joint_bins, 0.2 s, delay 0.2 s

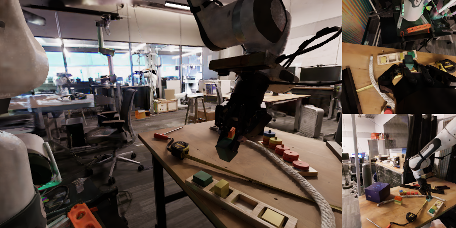R joints -41 14 30 -121 -11 101 1, 405 -107 104, -54 4 -84, 11 99 -2, 27. Camera 71 -308 258, 62 75 -21, 77 -64 -3

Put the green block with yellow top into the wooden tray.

130 139 124 134 117 120 124 0
